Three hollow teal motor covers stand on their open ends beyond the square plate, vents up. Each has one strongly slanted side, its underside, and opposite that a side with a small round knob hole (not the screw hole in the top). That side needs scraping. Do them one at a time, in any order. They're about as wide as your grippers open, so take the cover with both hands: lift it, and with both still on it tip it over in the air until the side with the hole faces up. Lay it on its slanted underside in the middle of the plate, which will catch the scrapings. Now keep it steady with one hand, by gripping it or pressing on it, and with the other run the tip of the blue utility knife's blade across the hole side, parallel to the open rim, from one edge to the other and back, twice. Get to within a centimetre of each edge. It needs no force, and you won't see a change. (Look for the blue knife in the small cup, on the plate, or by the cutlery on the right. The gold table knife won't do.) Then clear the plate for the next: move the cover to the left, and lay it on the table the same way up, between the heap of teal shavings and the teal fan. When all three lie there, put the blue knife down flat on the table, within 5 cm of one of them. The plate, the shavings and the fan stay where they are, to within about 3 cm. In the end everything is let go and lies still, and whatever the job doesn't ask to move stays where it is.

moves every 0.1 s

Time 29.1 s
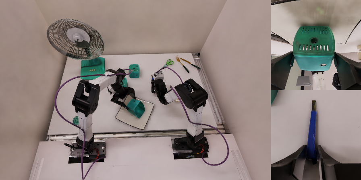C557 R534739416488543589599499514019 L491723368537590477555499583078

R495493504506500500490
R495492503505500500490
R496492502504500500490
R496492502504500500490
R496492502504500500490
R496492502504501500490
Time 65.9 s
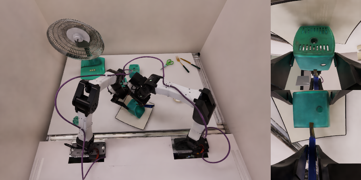C557 R507707358472595516556503583013 L491724368537590477555499584077

R507498521505505499490
R505498519505504500490
R503498518505504500490
R502498517505503500490
R501498516505503500490
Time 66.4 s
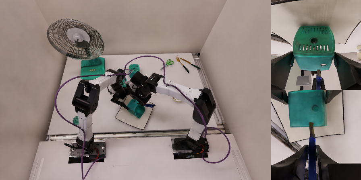C557 R508707359473595516558503582013 L491724368537590477555499584077

R501498516505503500490
R501498516505503500490
R500498515505502500490
R498498512504501501490
R494498507503500501490
R493498504502499502490
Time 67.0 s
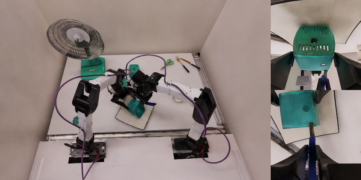C557 R510707362475595520560499580013 L491724368537590477555499584077

R493499503
R495501501
R496502500
R497502500
R498503499
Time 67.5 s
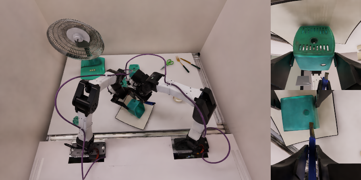C557 R509706363473594522560499580013 L491724368537590477555499584077

R499503499
R499502499
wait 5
R497500494500498500490
R494500489500496500490
R491500484500494500490
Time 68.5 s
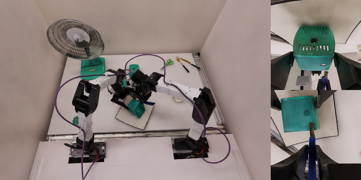C557 R508707363473594521559499580013 L491724368537590477555499584077

R488500480500493500490
R488500479500493499490
R490500481500493499490
R492500484500495499490
R494500487500496500490
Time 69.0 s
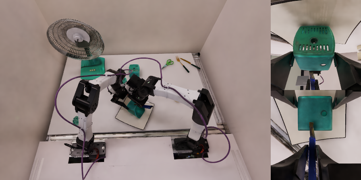C557 R504707357472594519552499585013 L491724368537590477555499584077

R496500488499496500490
R496500488499496499490
R497501489499497499490
R497501489500497499490
R497501489500497499490
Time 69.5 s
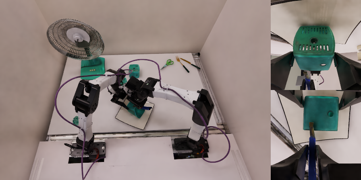C557 R502707354471594518550499587013 L491724368537590477555499584077

R499501491
R500501493
R501501495
R501501496
R501501495
R501501496
R501501496
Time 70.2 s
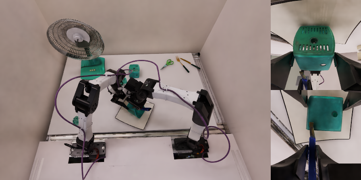C557 R501707352471594517548499588013 L491724368537590477555499584077

R502501497
R503501498
R503501499
R503501499
R503501499
R503501499
R503501499
R503501499
R502500499
hold
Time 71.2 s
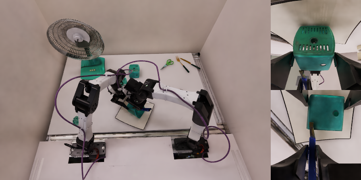C557 R501707352471594517548499588013 L491724368537590477555499584077

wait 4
R503499506500502500490
R507499511500504500490
R511499517500506500490
R513499521500508500490
R514499522500508501490
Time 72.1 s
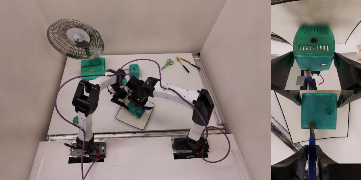C557 R504707355473595518552499586013 L491724368537590477555499584077

R512499519500507501490
R510499516500506501490
R508499513500505500490
R508499511500504500490
R507499510500504500490
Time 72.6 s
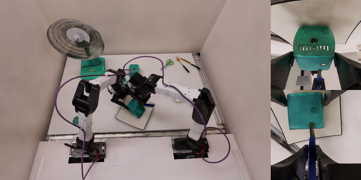C557 R507707360474595519557499582013 L491724368537590477555499584077

R507499510500504500490
R507499510500504500490
R507499510500503501490
R505499508
R503498506
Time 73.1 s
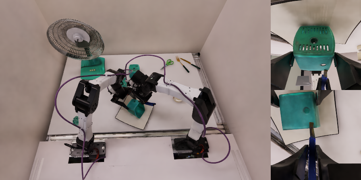C557 R510708363475595520560499580013 L491724368537590477555499584077

R501498504
R501498503
R501498503
R501498503
R501499503
R500498502
R499498501
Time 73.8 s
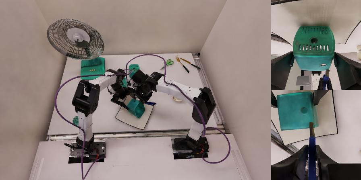C557 R510708363475595520561499580013 L491724368537590477555499584077

R499499501
hold
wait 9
R499502501499501497490
R497504502497501495490
R497504502497501495490
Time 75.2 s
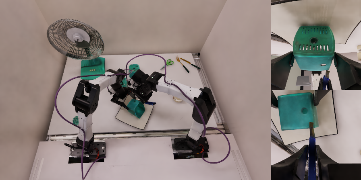C557 R510707364475595520560499580013 L491724368537590477555499584077

R497503502497500496490
R498505501497500496490
R499505500498500497490
R499504501498500497490
R498505502498500497490
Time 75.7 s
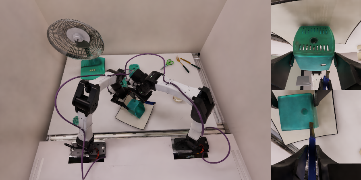C557 R509707364476595519560499580013 L491724368537590477555499584077

R498504501498501497490
R499503501
hold
hold
hold
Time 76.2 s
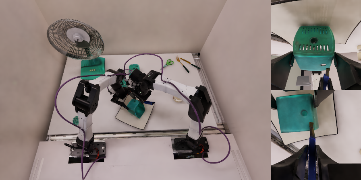C557 R509708364478596517560499580013 L491724368537590477555499584077

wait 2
R501500498
R503500498500500499490
R499500493500498500490
R495500489500497500490
R491500484500495500490
R486500478500492500490
R484500475500491500490
R487500477500492500490
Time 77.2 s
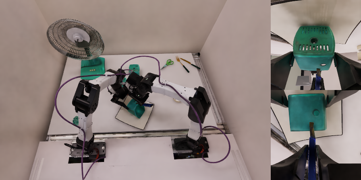C557 R505708359478596516555498584013 L491724368537590477555499584077

R491500482500494500490
R494500486500496500490
R495501487500496500490
R496501487499496500490
R496501486499496500490
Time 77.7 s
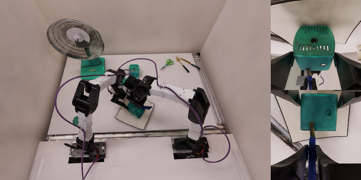C557 R503708355477596515550498586013 L491724368537590477555499584077

R497501487499497500490
R497501488499497499490
R498500491500497500490
R498500494
R498500496
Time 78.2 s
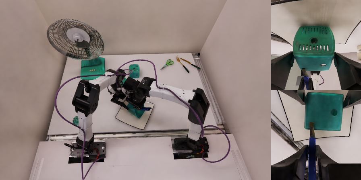C557 R502708353477596514548498588013 L491724368537590477555499584077

R498500496
R498500496
R498500496
R498500497
R499500498
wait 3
R502501499
R503501498499500499490
R506501503499502499490
R509501509499504499490
R513501515500506500490
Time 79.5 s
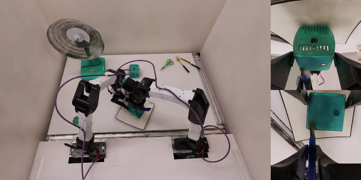C557 R502708352477596514548498588013 L491724368537590477555499584077

R515500521500508500490
R518501524500509500490
R518500522500509500490
R515500517500507500490
R514501514500506499490
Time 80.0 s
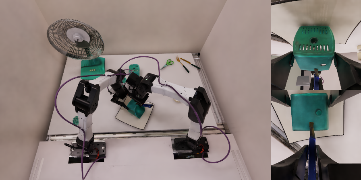C557 R506708359478596516555499583013 L491724368537590477555499584077

R513501511499505499490
R513501510499505499490
R513501510499505499490
R513501509499505499490
R512501508499504498490
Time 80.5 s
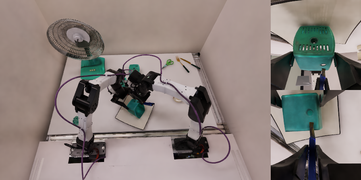C557 R508708362478596516559499581013 L491724368537590477555499584077

R510500506500503499490
R507500505
R506500504
R506500504
R506500504
R506500504
R506500503
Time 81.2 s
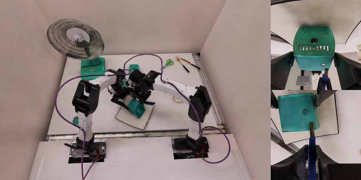C557 R509708364478596517560499580013 L491724368537590477555499584077

R504500501
R503500500
R502500499
R502500499
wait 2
R503500498
R505501496499501498490
R501501492499499498490
R497501487499496498490
R492501481499494499490
R488501476499492499490
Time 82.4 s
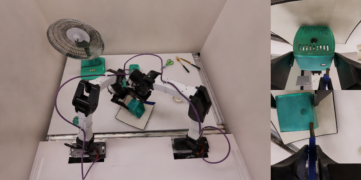C557 R509708363479596518559498580013 L491724368537590477555499584077

R485501471499491499490
R486501472499491499490
R489501477498493500490
R492501481498494500490
R494501483498495500490
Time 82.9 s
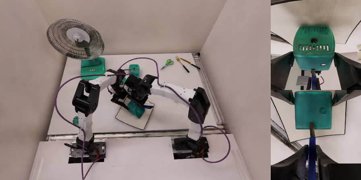C557 R505708357479596516552497585013 L491724368537590477555499583077

R494501483498495500490
R494501482498495500490
R494501483498495500490
R495501484498496500490
R495501487498496500490
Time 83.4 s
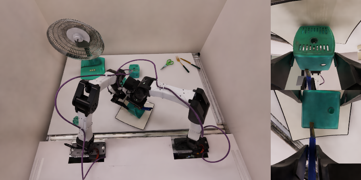C557 R503708353479597515549497587013 L491724368537590477555499583077

R495501490499497501490
R496501492
R496501492
R496501492
R496501492
R496500493
R497500495
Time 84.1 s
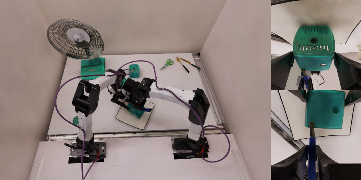C557 R503708352478597514547498588013 L491724368537590477555499583077

R498500497
hold
hold
hold
R502500500499500500490
R504500499499501498490
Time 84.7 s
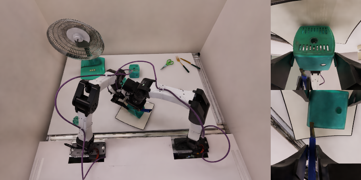C557 R502708351478597513546499589013 L491724368537590477555499583077

R507500505499502499490
R509500511500505499490
R513500517500507499490
R516500523500509499490
R519500526500510499490
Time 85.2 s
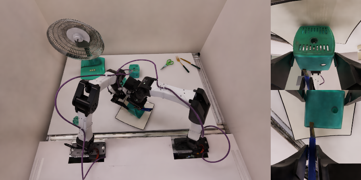C557 R504708353477597512550501587013 L491724368537590477555499583077

R519500526501510498490
R515500520501508498490
R514500516501506498490
R513501514501506497490
R514500513501506497490
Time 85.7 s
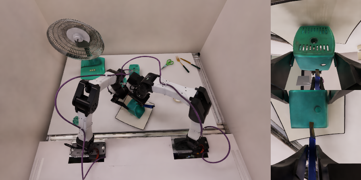C557 R507708359478597514556501583013 L491724368537590477555499583077

R514501513501505497490
R514501512501505497490
R514501512500505497490
R511500510501504497490
R508500510502503498490
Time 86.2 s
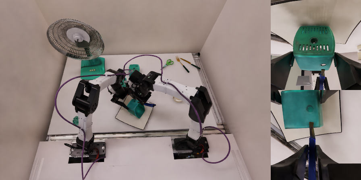C557 R509708361478597514559501581013 L491724368537590477555499583077

R506500508502503498490
R506500507502503498490
R506500508502502498490
R506500508502503498490
R506500507502503498490
R506500507502503498490
R505500507502502498490
R504500506
R503500503
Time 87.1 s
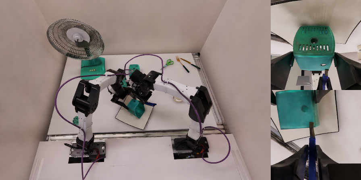C557 R510708363480597516560499580013 L491724368537590477555499583077

hold
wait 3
R501496498 L500497500
R503492497499500499490 L500495500
R504485496 L499485499499501501490
R506478495 L498474497
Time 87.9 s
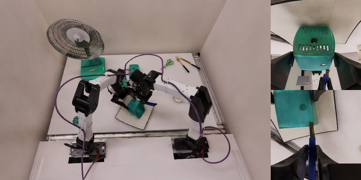C557 R511708363481597516560499580013 L491723368537590477555499583077

R506473495500500501490 L496468498505507500490
R505470496501499503490 L495464499511513499490
R507472496503498506490 L491462498516519498490
R509473498505496509490 L489458498519522497490
R508480503506495511490 L485453498520524498490
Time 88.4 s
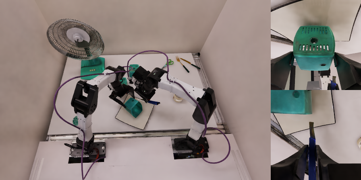C557 R515699361479596518561498579013 L487718368531593481567493574077

R508490507506493511490 L482453497521526498490
R502502515505493510490 L476454497520526500490
R495510521505492510490 L472457496518527502490
R490513525505492510490 L468458497517527503490
R488512527505491511490 L463459500517527504490
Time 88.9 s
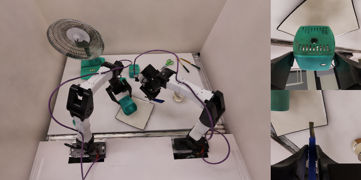C557 R520701366472593522560499580013 L480709368524597492586483548077

R486510528506491511490 L457461501516527505490
R484511528506492510490 L454461502516527506490
R484514528505492509490 L452463503515528507490
R483516527504492508490 L450465504514528508490
R484520528503492508490 L449468505512528509490
